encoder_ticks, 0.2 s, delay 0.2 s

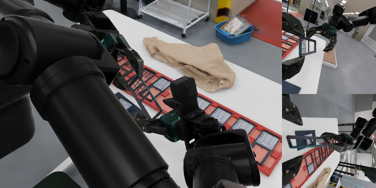R joints 29 -70 7 -116 -36 -12 37, 309 -151 141, 26 89 -37, 96 -27 3, 82. L joints -76 39 -106 -85 -5 -46 -11, 332 -79 169, -24 -90 -37, -38 44 -81, 54. Camera -182 -559 763, 55 49 -67, 67 -75 0
2377,1250,2132,726,1638,1911,2470,82,1186,2490,847,1077,1993,1520,1922,54

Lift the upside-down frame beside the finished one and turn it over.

2377,1250,2132,726,1638,1911,2470,82,1174,2528,783,972,2440,1731,1703,40
